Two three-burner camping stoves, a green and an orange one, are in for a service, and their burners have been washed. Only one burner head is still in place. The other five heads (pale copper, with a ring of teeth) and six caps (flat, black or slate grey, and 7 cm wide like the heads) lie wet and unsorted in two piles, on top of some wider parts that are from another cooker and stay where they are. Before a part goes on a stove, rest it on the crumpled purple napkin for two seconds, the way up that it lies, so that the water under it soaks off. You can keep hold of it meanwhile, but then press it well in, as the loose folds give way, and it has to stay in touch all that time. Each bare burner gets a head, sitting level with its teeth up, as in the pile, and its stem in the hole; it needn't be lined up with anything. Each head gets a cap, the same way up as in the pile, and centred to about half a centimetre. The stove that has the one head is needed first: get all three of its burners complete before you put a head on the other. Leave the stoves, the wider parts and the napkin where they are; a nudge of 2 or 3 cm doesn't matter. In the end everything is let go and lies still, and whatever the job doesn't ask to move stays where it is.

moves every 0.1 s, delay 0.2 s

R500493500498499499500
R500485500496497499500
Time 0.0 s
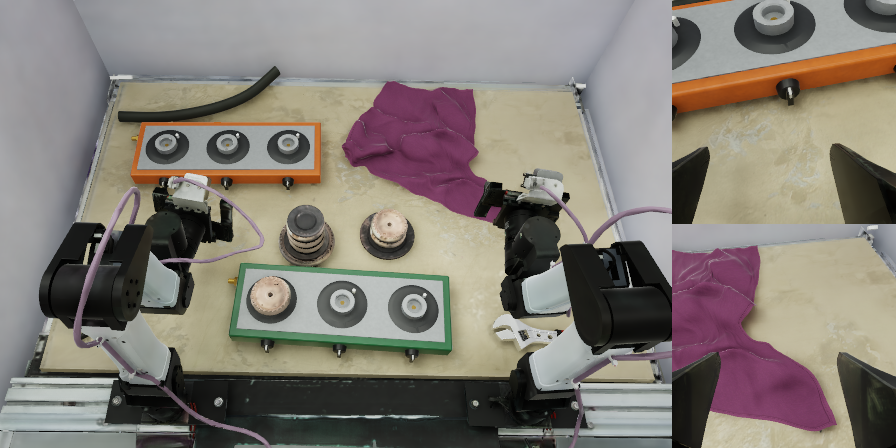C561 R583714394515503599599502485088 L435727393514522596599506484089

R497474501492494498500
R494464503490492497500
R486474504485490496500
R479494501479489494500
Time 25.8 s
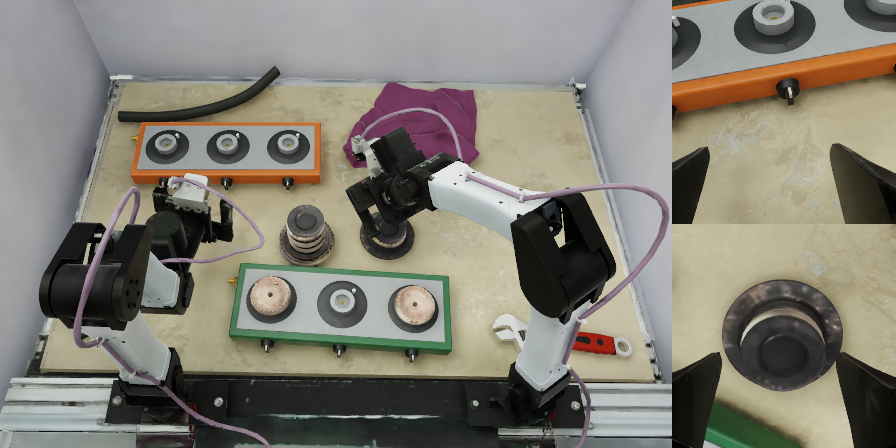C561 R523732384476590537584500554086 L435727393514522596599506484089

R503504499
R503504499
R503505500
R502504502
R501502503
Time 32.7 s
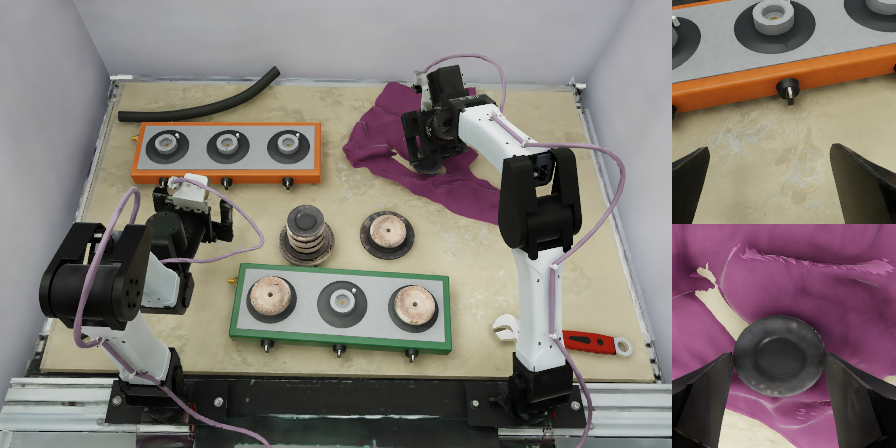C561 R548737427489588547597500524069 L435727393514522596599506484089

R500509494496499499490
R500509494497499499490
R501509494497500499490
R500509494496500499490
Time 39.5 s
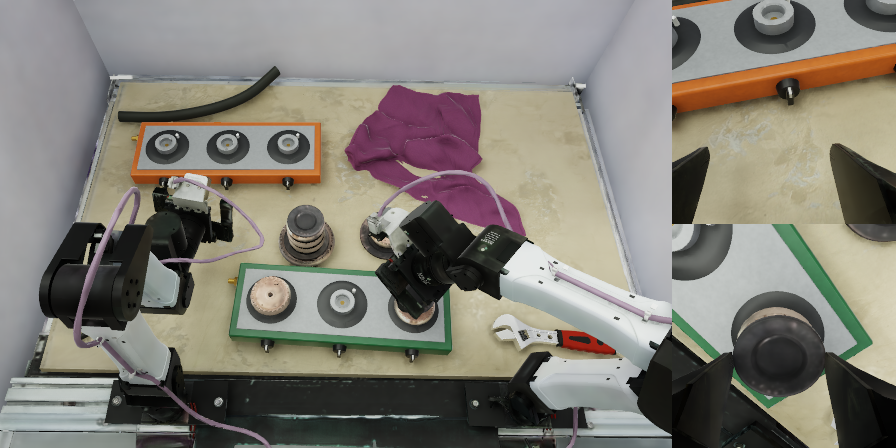C561 R532719342467590529567500574069 L435727393514522596599506484089

R500503500
R500503500
R500502499
hold
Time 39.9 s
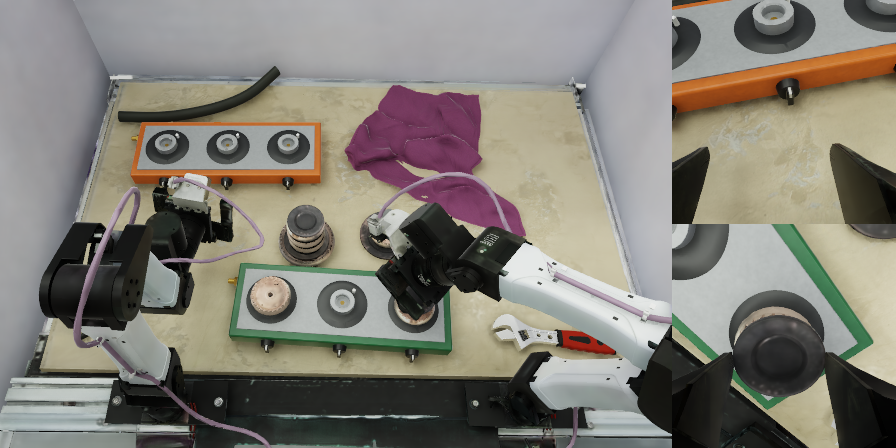C561 R532720342468590530567500574069 L435727393514522596599506484089

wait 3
R501503498
R502505496
R502507495
R501507496
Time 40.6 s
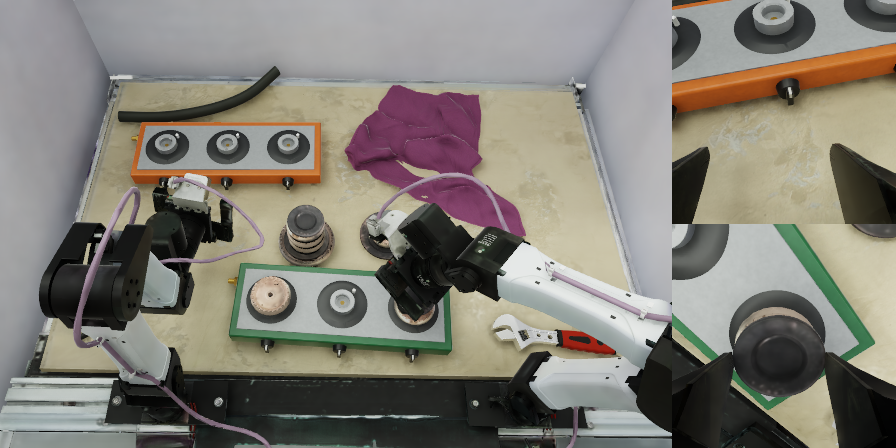C561 R532721341468590529567500574069 L435727393514522596599506484089

R499506499
R498503501
R498501502
hold
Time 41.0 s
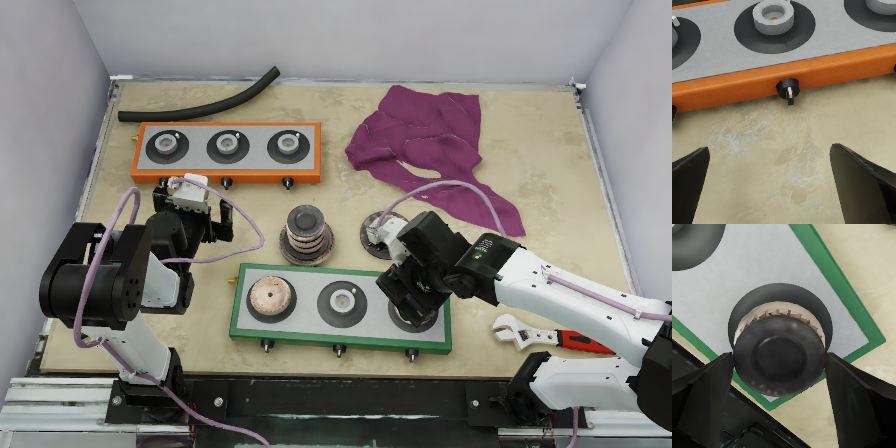C561 R532724340469591528567500574069 L435727393514522596599506484089

hold
hold
R502500499
R502500499
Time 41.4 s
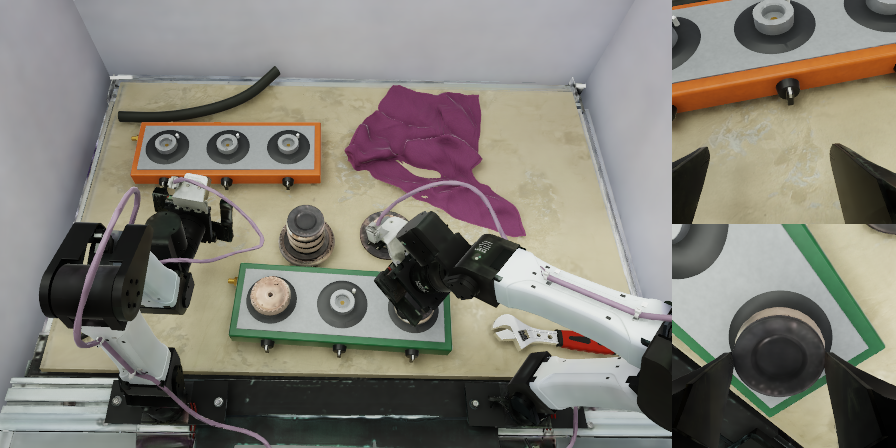C561 R532724340468590529567500574069 L435727393514522596599506484089

R502500499
R502500499
R502500499
R502500499
R502500499
R502500499
R502500499
R502500499499500500520
R501500499499500500520
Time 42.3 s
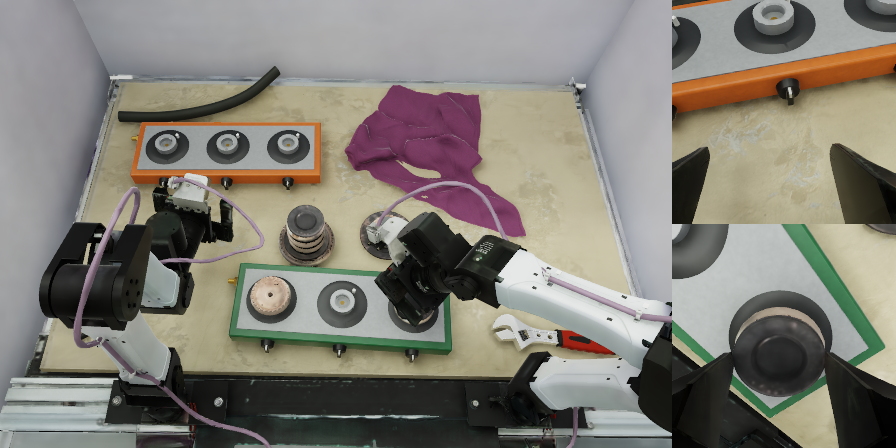C561 R532724340468590529567500574069 L435727393514522596599506484089

R501500499499500500517
hold
R498499500
R498499501
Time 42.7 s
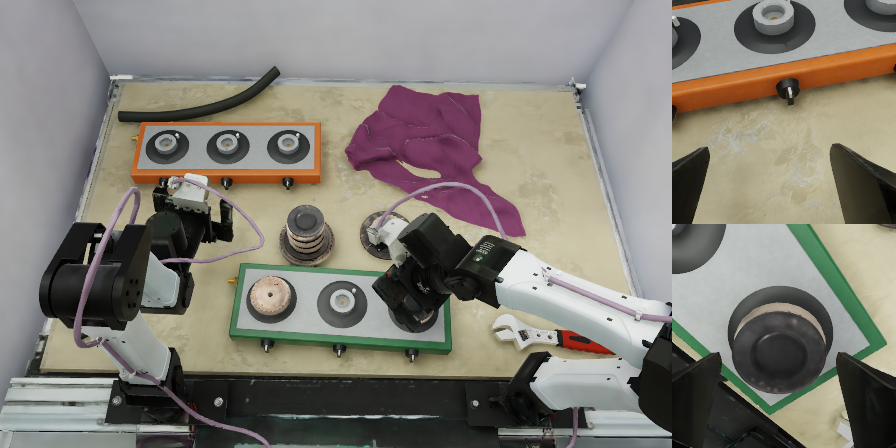C561 R532725340469591528567500574087 L435727393514522596599506484089

R498499501
R498491501
R498484501501501501500
R497472506501503501500
R494460513502505502500
R486464528504506504500
R484476538504507504500
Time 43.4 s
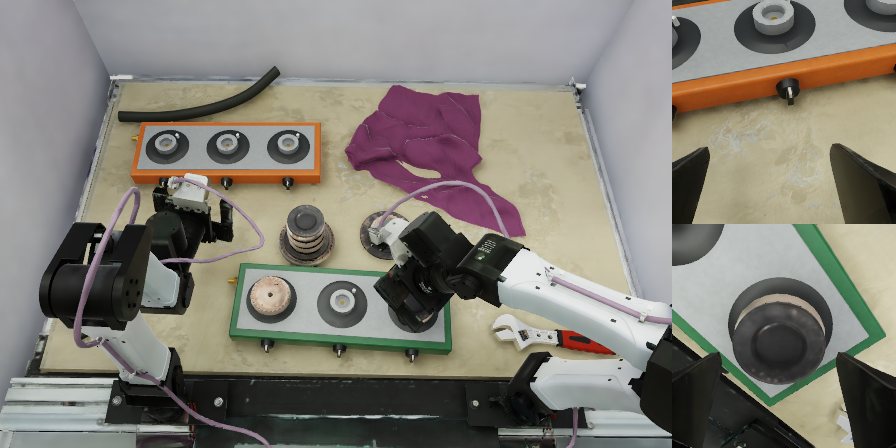C561 R533722339469591528568500574087 L435727393514522596599506484089

R486493538503507503500
R483498541504506503500
R478493546507505506500
R475488548509505508500
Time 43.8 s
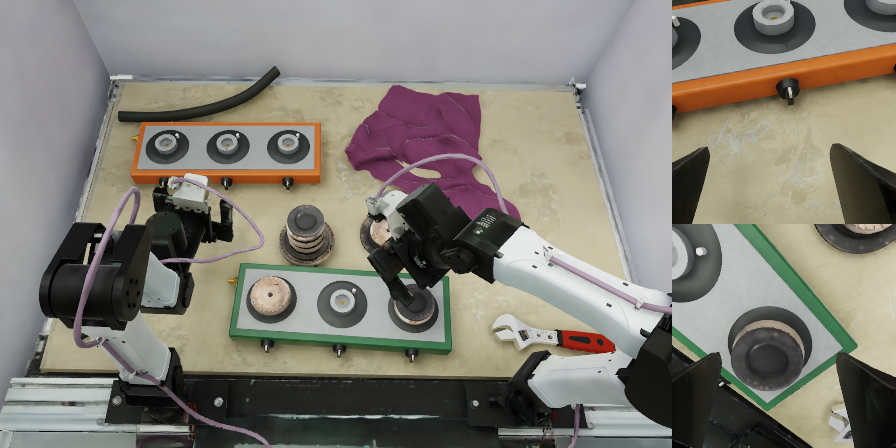C561 R530716347469590531572500569087 L435727393514522596599506484089

R475490553509505508500
R478495553507506506500
R479500556506506505500
R479503556505507504500
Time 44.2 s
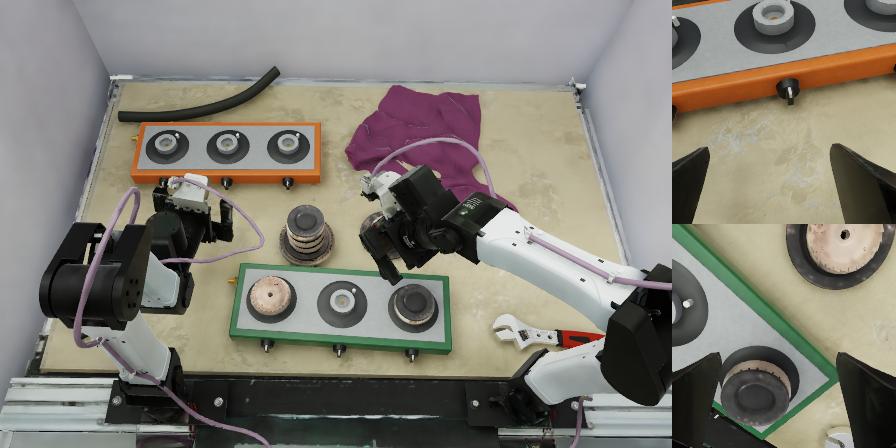C561 R526717358469588536576500565087 L435727393514522596599506484089

R480505555506506504500
R480505555506506504500
R481506555506506504500
R482506553505506504500
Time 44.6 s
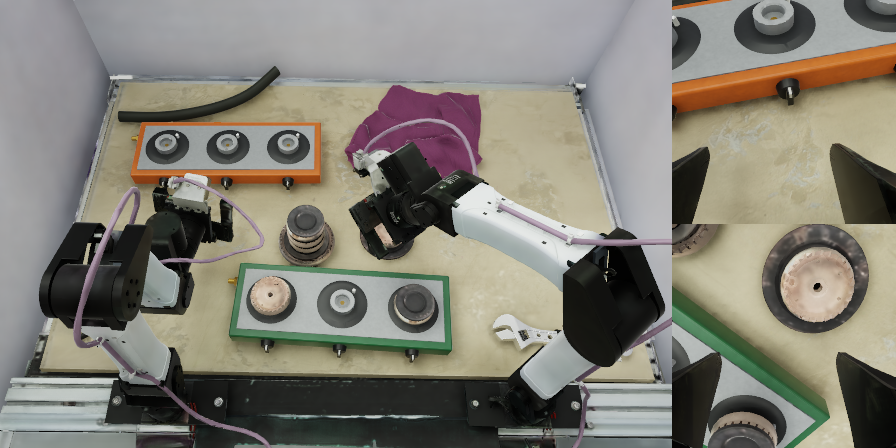C561 R523721371471588538580500560087 L435727393514522596599506484089

R485503542505505504500
R492506529503504502500
R498508519502503501500
R501511516500503500500
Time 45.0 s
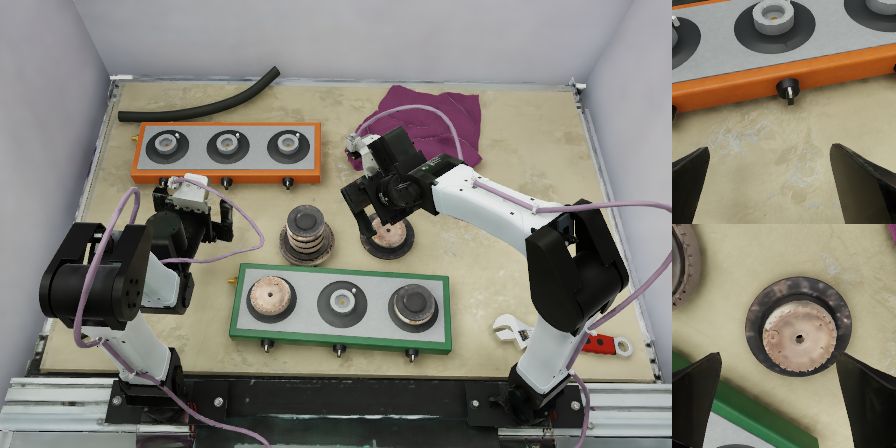C561 R520725382472587540583500556087 L435727393514522596599506484089

R501510515
R502509512500502500500
R501507510
R501506508501500500500
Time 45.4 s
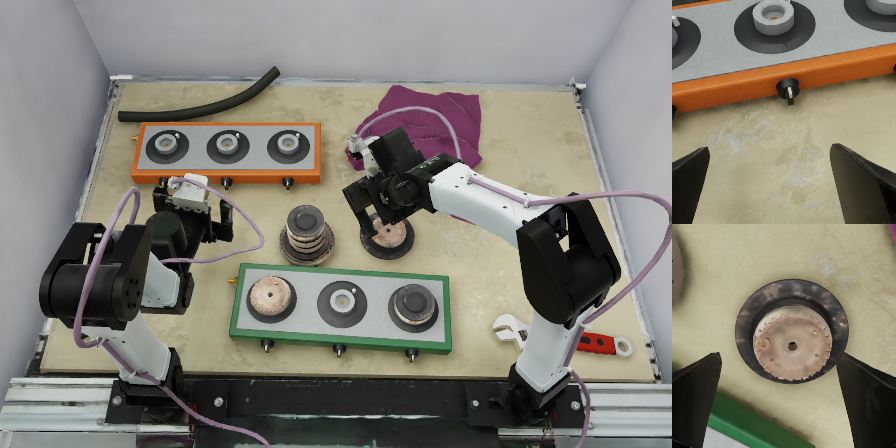C561 R521729383474589539584500555087 L435727393514522596599506484089

R502508506
R503511504499500499500
R505513503
R504513503
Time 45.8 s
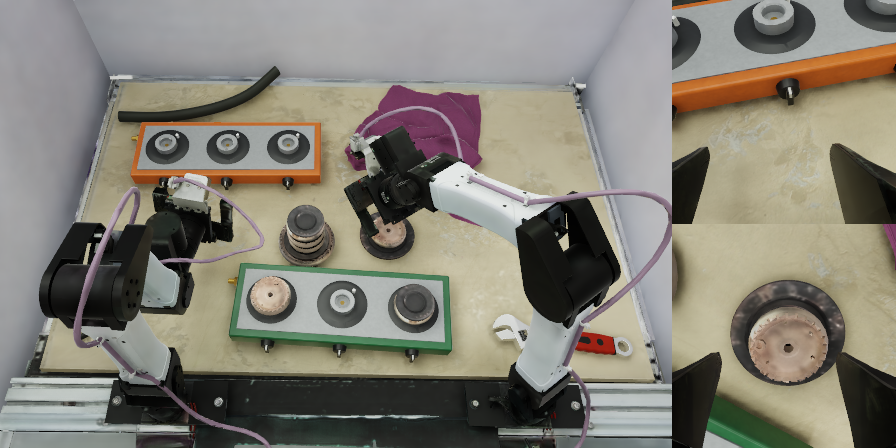C561 R522729384475589539584500554087 L435727393514522596599506484089

R503512502
R501509503
R499507505
R499506505
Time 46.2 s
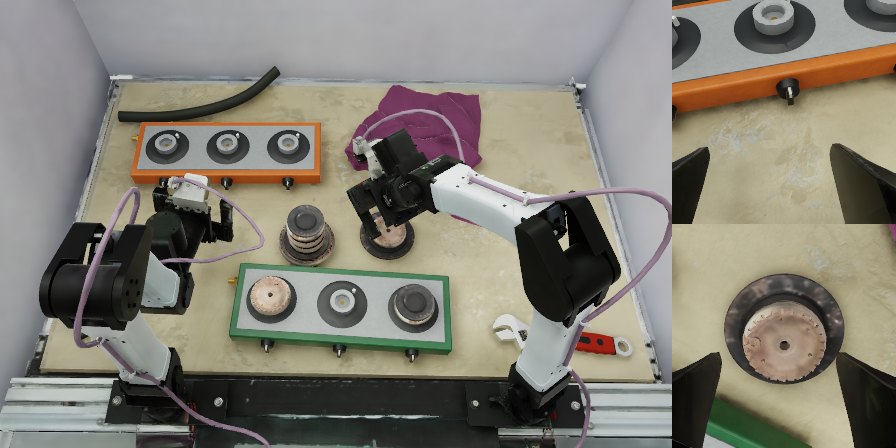C561 R523731383476589538585500553087 L435727393514522596599506484089

R499506505
R499506504
R500505503
R500502501
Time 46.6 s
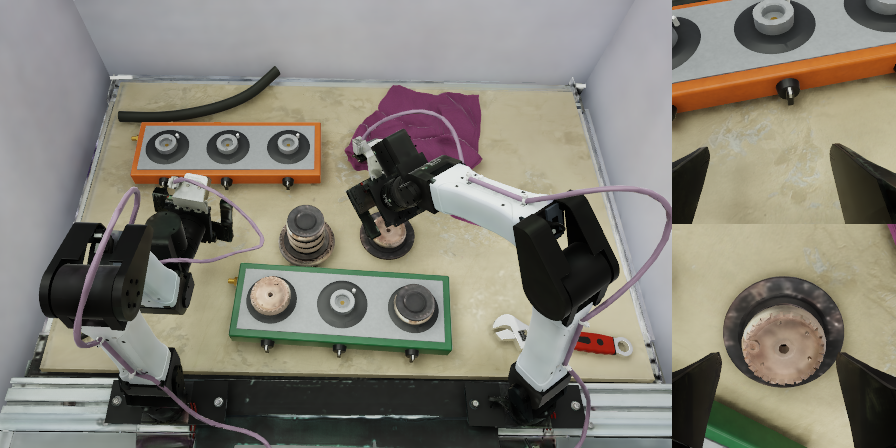C561 R523732384476589538585500553087 L435727393514522596599506484089

hold
hold
hold
R500503499
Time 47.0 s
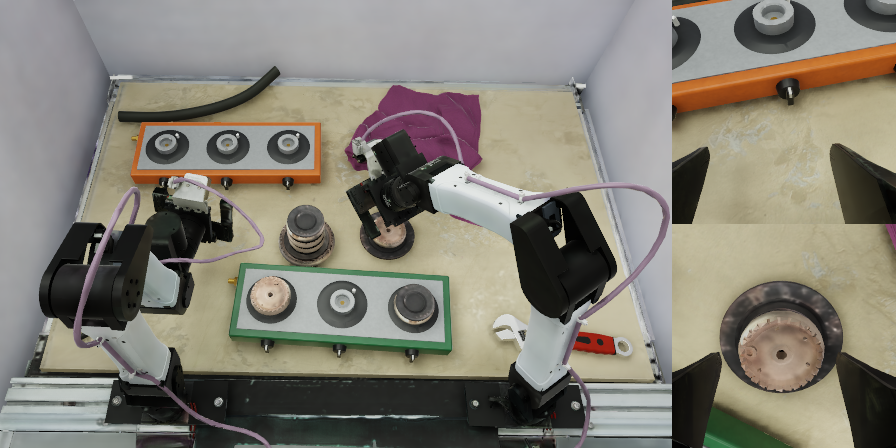C561 R523733385475589538584500554087 L435727393514522596599506484089

R501506499
R501508499
R501509500
R501510501
R501510501
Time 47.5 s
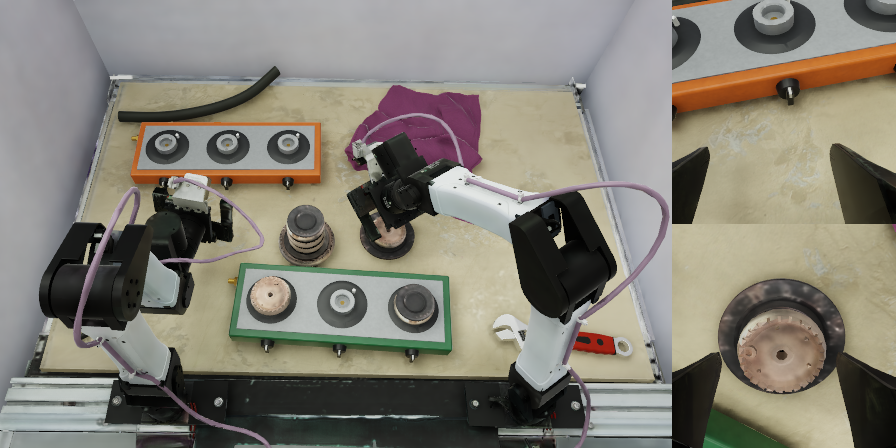C561 R523734384475589538584500554087 L435727393514522596599506484089

R501508501
R500504501
hold
hold
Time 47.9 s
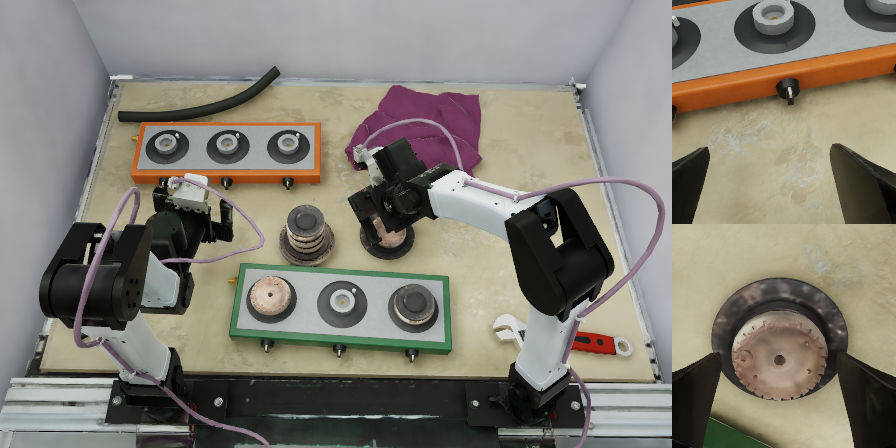C561 R524737384476589538584500554087 L435727393514522596599506484089

hold
hold
hold
R500500500499500499469
R500500500499500500469
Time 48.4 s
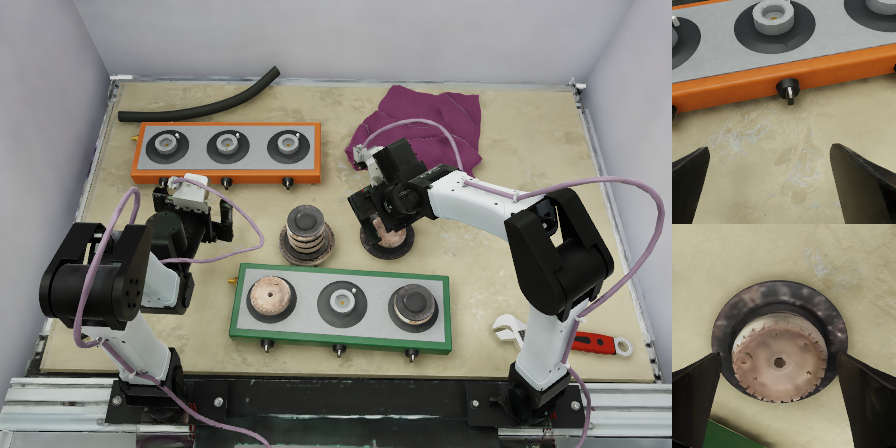C561 R524737384475589538584500554087 L435727393514522596599506484089

R500500500499500500478
R500500500500500500485
R500500500500500499485
R500500500500500499485
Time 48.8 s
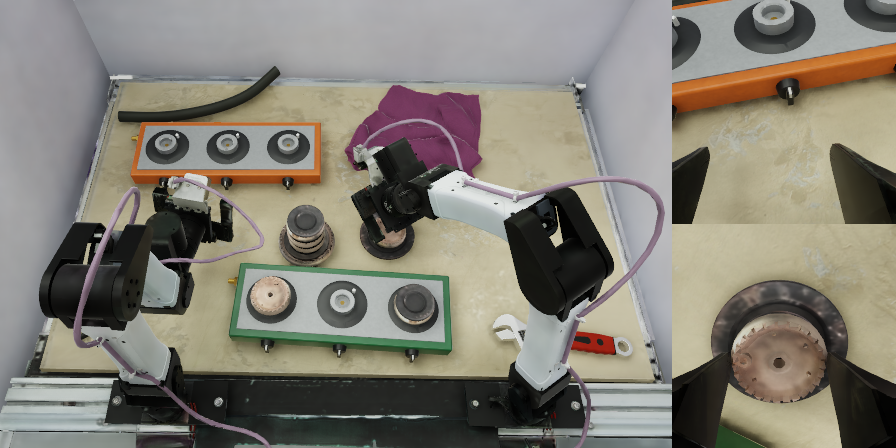C561 R524738384475589538584500554072 L435727393514522596599506484089

R500493500
R500485500
R502472504
R504460508
R510460521502503501490
R517465530502506501490
R522474534501508501490
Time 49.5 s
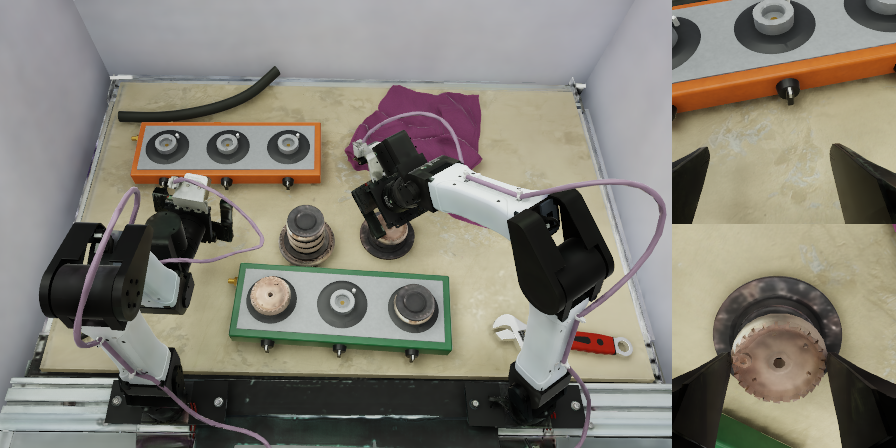C561 R524733385477590536584500554072 L435727393514522596599506484089

R523483536500508500490
R522491534499508500490
R522493533499508500490
R522492534500509500490
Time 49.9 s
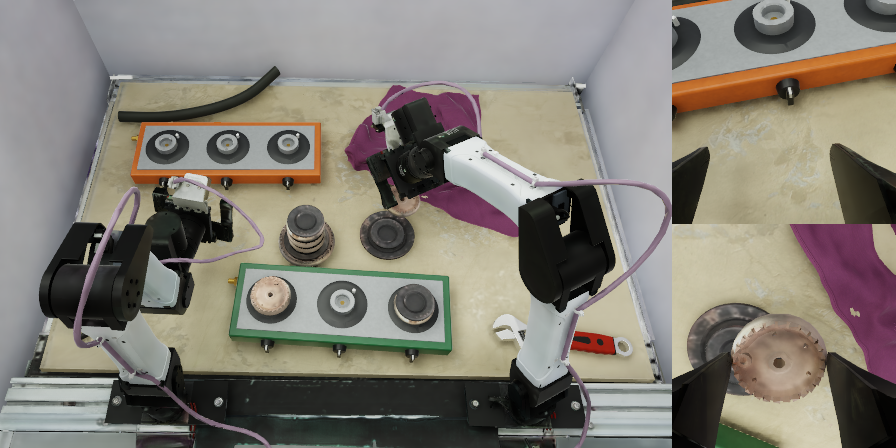C561 R531727397479589540589500546072 L435727393514522596599506484089

R521489537501510501490
R521489538501510501490
R521491538501510501490
R522492536501510500490
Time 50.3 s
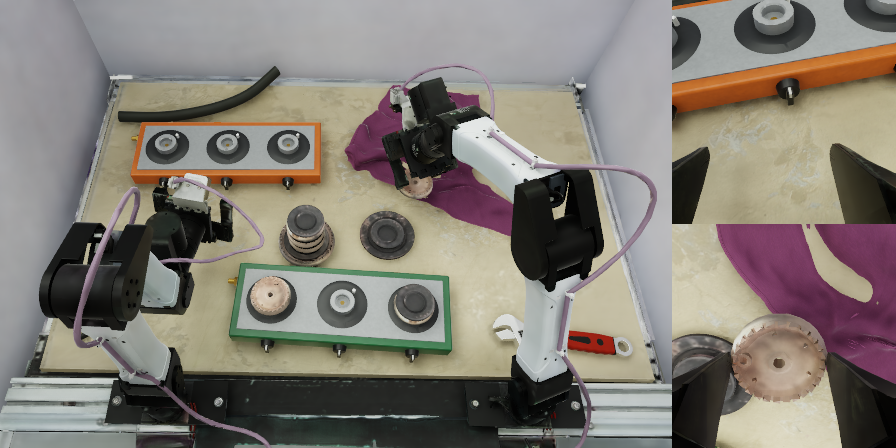C561 R539727408484590541593500537072 L435727393514522596599506484089

R522492535501510500490
R517496537503508501490
R512499537506507502490
R507499527505505502490
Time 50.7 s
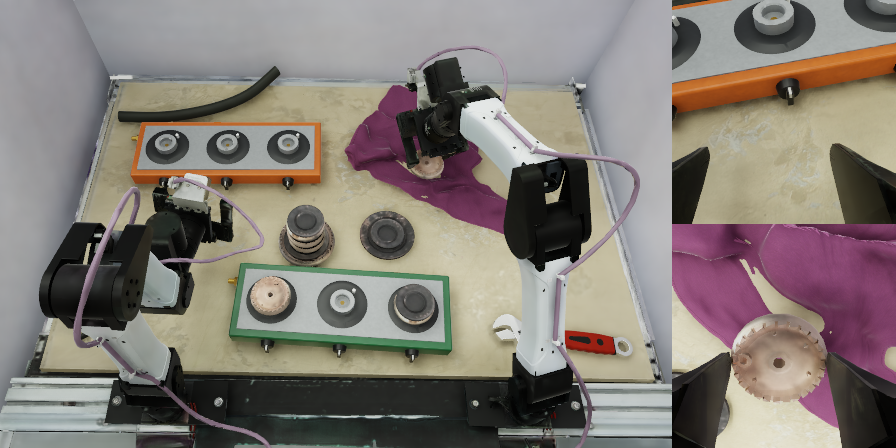C561 R546727420487590543596500529072 L435727393514522596599506484089

R500505517505503502490
R495505514506501502490
R493501512507501502490
R494505506505501501490
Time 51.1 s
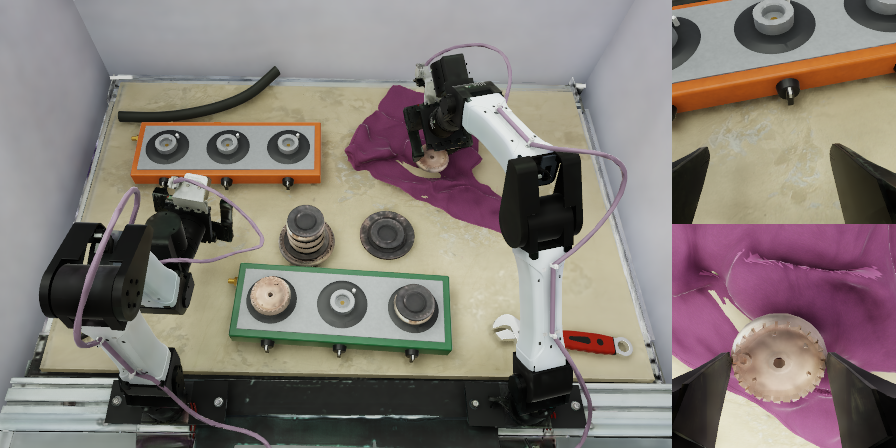C561 R549732426489590543597500525072 L435727393514522596599506484089

R495509500502501501490
R495509497500501500490
R495505499
R495504499
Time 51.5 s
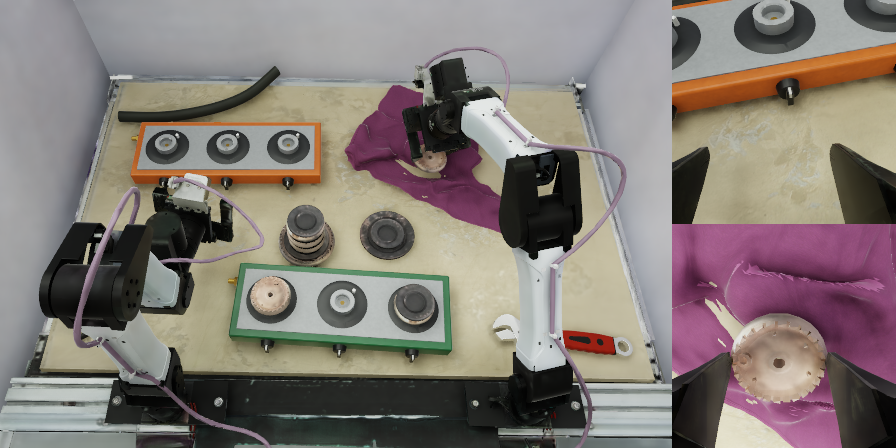C561 R549734427488589545597500525072 L435727393514522596599506484089

R496506498500501500490
R496508496
R496509494498501500490
R497510494
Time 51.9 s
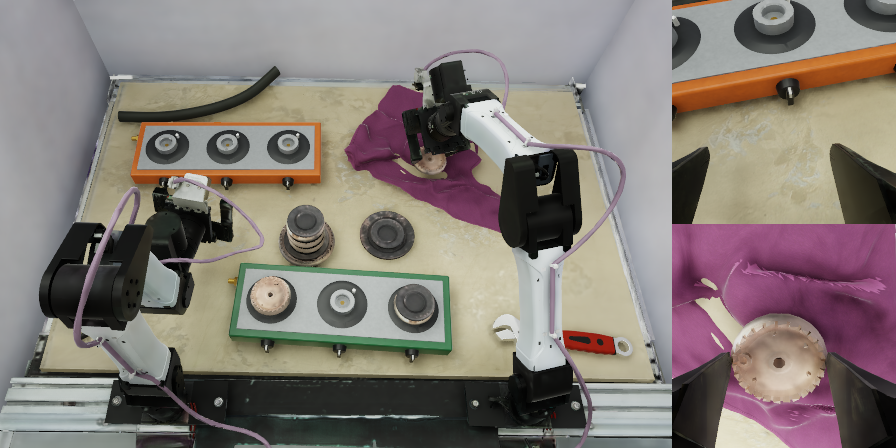C561 R549735427488589545597500525072 L435727393514522596599506484089

R496509493
R497509493
R497509493
R497509493
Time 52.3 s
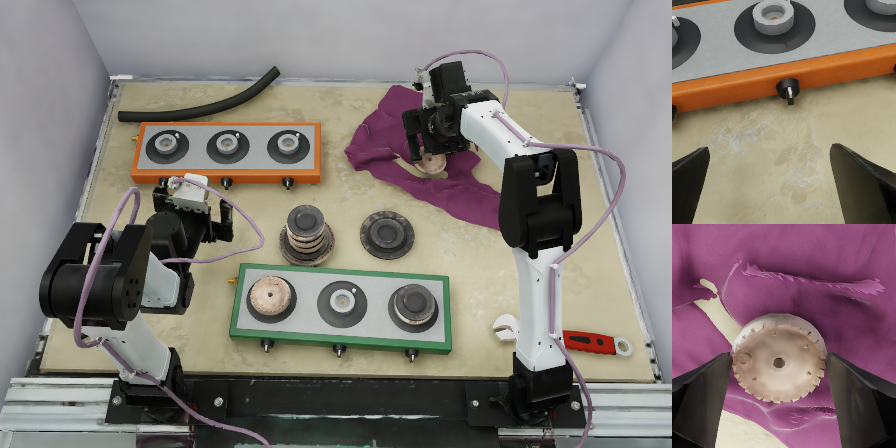C561 R549736427489588545597500525072 L435727393514522596599506484089

R496509493
R497508493497501500490
R497508493497501500490
R497508493497501500490
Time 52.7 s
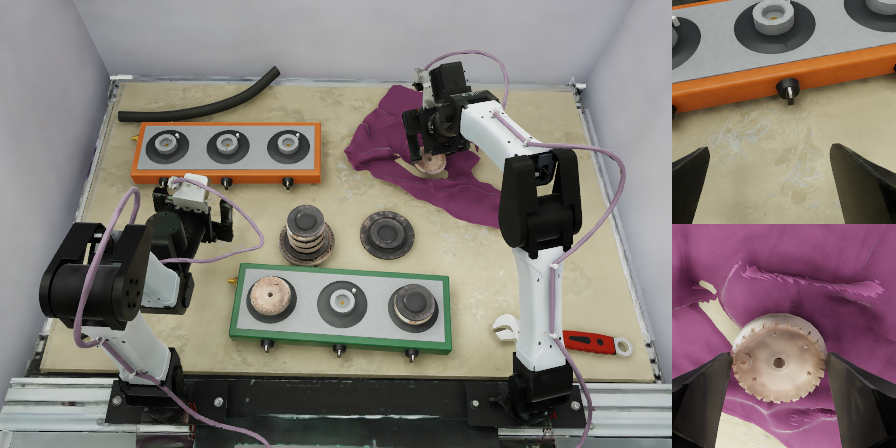C561 R549736427489588546597500525072 L435727393514522596599506484089

R497508492497501500490
R497508492497501500490
R497508492497501500490
R497508492497501500490
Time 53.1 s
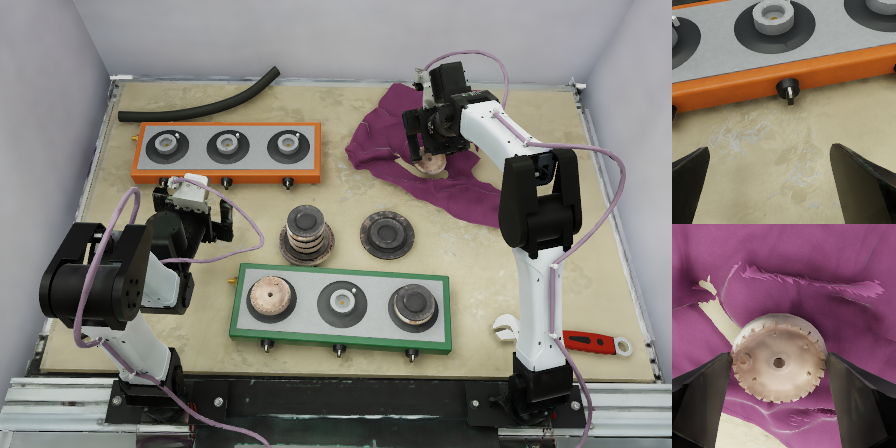C561 R549736427489588546597500525072 L435727393514522596599506484089

R497508492497501500490
R497508492497501500490
R497508492497501500490
R497508492497501500490
R497508492497501500490
R497508492497501500490
R497508492497501500490
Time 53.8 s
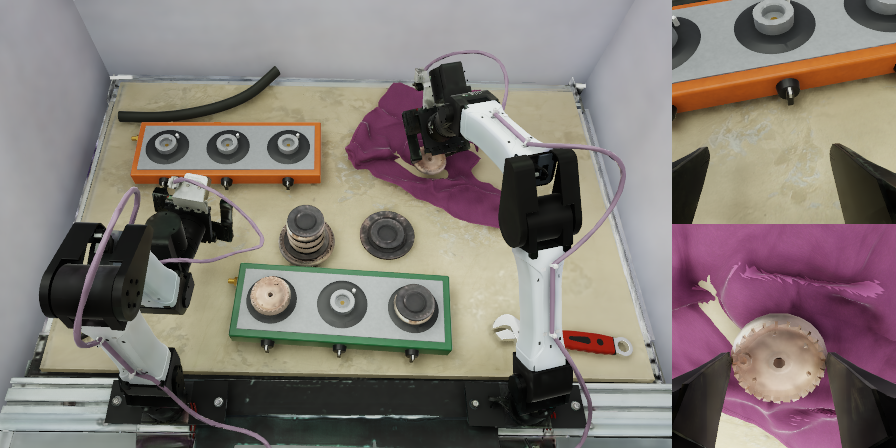C561 R549736427489588546597500525072 L435727393514522596599506484089

R497508492497501500490
R497508492497501500490
R497508492497500500490
R497508492497500500490
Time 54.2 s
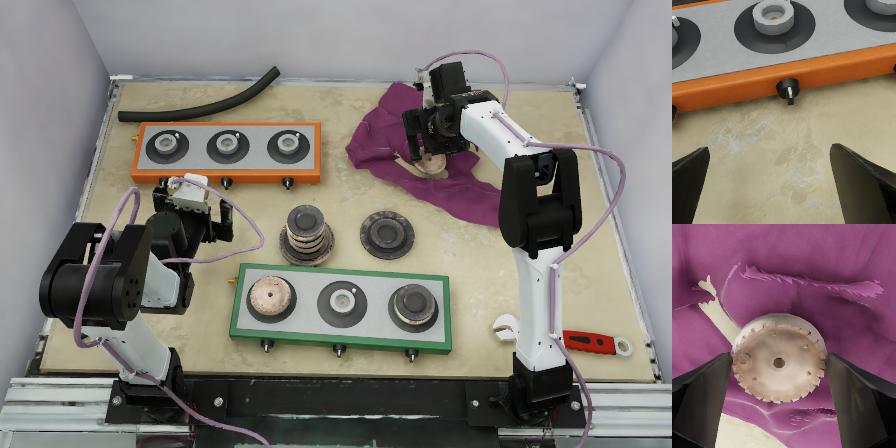C561 R549736427489588546597500524072 L435727393514522596599506484089

R497508492497500500490
R497508492497500500490
R497508492497500500490
R497508492497500500490
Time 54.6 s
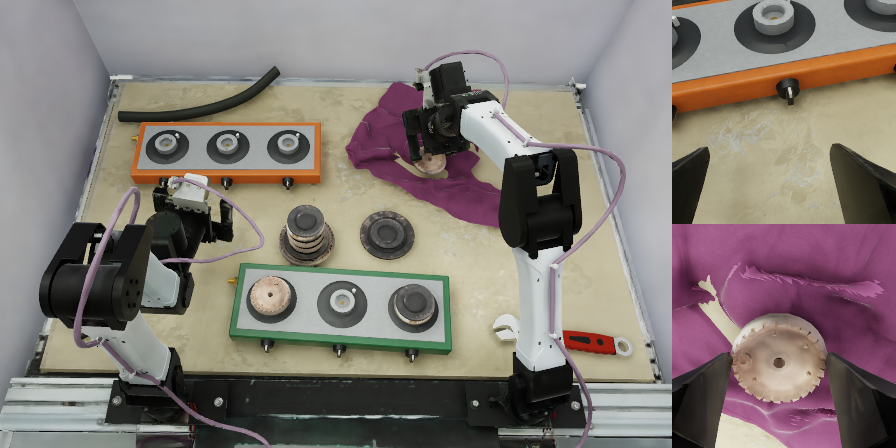C561 R549736427489588546597500524072 L435727393514522596599506484089

R497508492497500500490
R497508492497500500490
R497508492497500500490
R497508492497500500490
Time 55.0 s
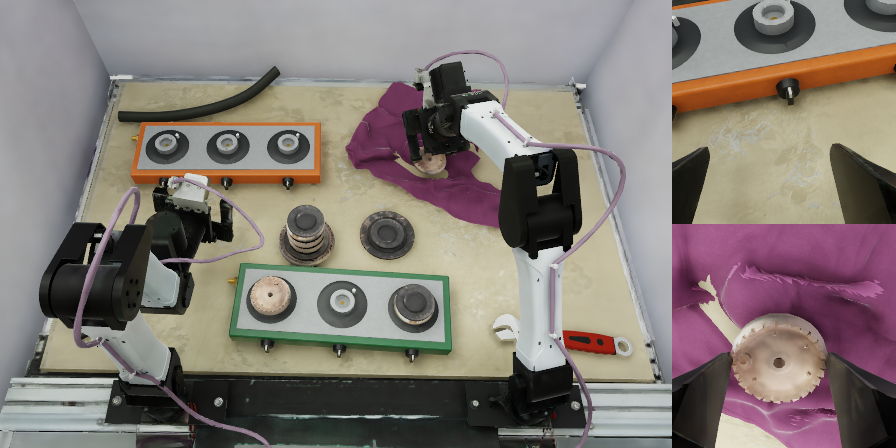C561 R549736427489588546597500524072 L435727393514522596599506484089

R495490499500500501490
R493473506504500501490
R492457509505500502490
R492442512507500502490
R494451505503501501490
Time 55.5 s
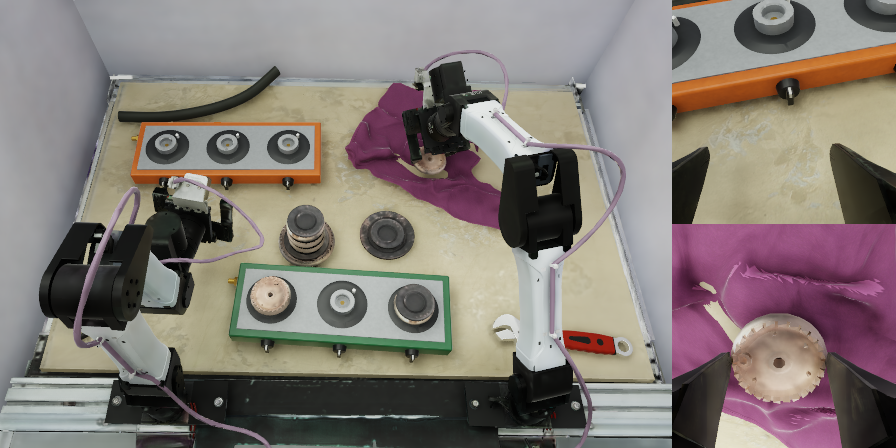C561 R549735427489588546597500525072 L435727393514522596599506484089

R498467494498501500490
R500484485495501499490
R500491483494500499490
R498488491
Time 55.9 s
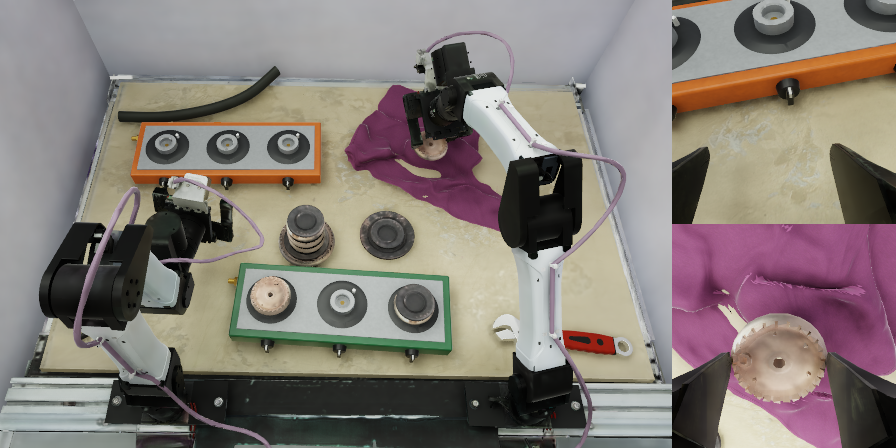C561 R549726429488588546597500524072 L435727393514522596599506484089

R497486496
R496485499
R496484501
R495477501503500501490
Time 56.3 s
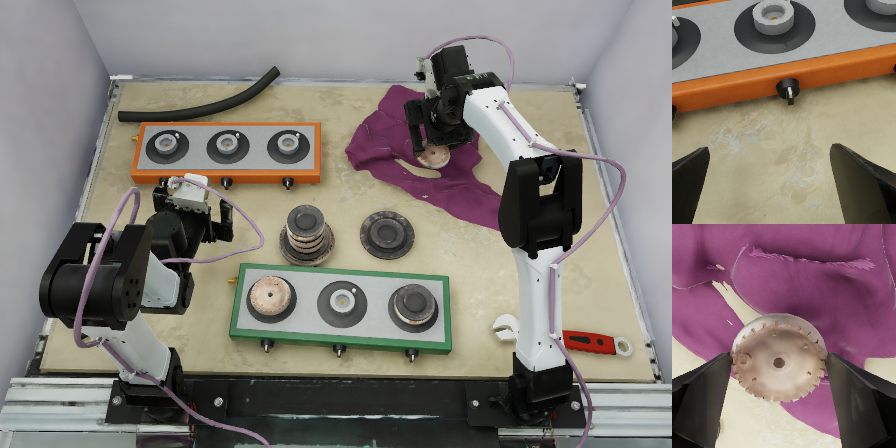C561 R549727425490591541597500524072 L435727393514522596599506484089

R494471500503501501490
R488468490506498502490
R483468480509496502490
R479472469512493504490
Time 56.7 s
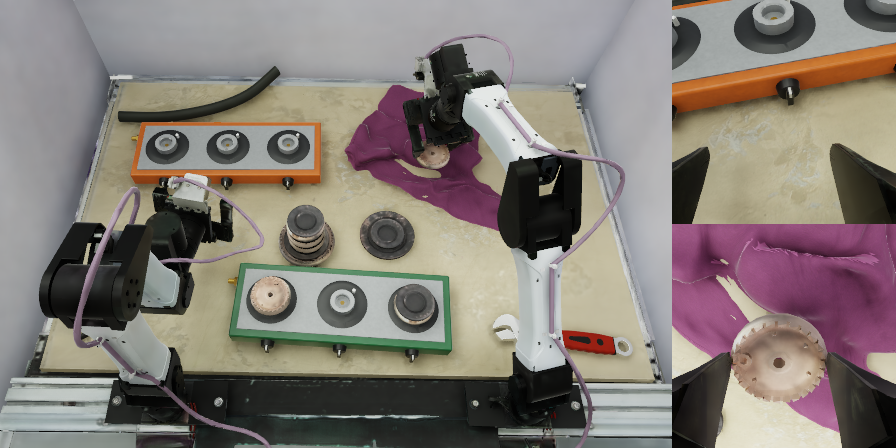C561 R548726424490591540597500525072 L435727393514522596599506484089

R475469469518492506490
R473468476523491508490
R472469481526490510490
R471472484524489510490
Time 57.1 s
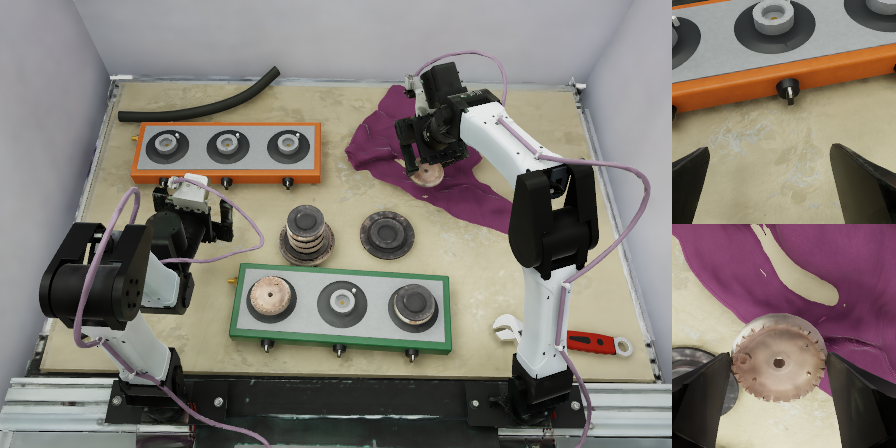C561 R543725410486590541595500531072 L435727393514522596599506484089

R470474484522488509490
R469475484518487508490
R469476481514485506490
R470478478511485505490
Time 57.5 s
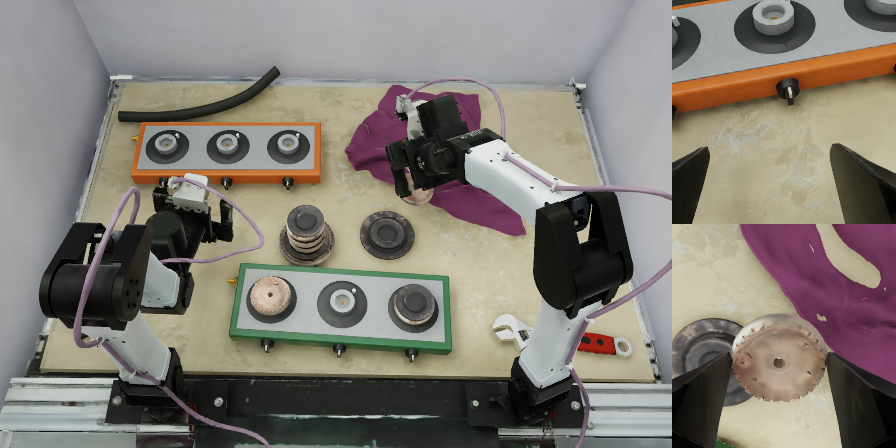C561 R536723400477583551592501540072 L435727393514522596599506484089

R471480474509484504490
R473482471508484504490
R473484469508484504490
R473484469505484502490
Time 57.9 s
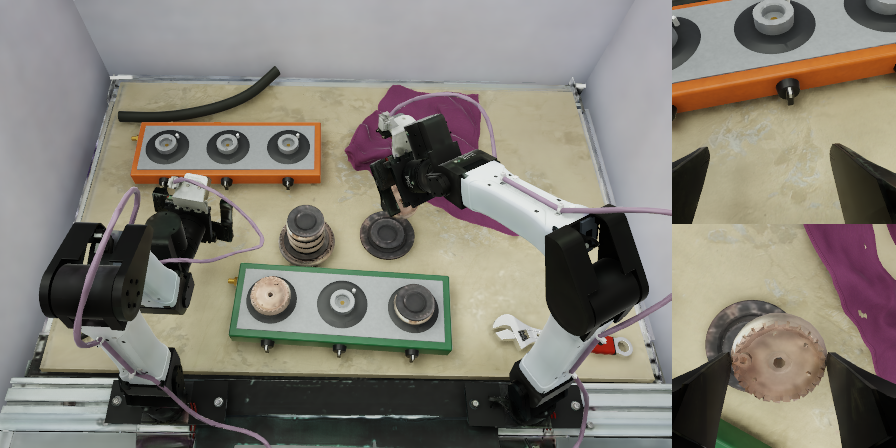C561 R528721390467580550585502552072 L435727393514522596599506484089

R473485469502484499490
R473486469500484497490
R476488466498485496490
R476485466498485496490
